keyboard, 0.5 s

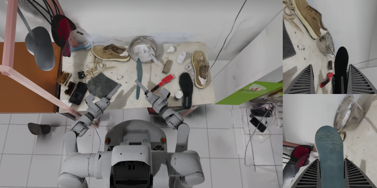R 2 1147 422, -60 27 75, 38 93 -3, 66. L -136 1146 390, 59 24 77, 36 -93 2, 99. Camera 1302, 1 96 29, 100 -1 0

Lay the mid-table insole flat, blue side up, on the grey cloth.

R> a48 f39 s2 k3 l31 x41 L> a104 f35 w51 k3 q12 j28
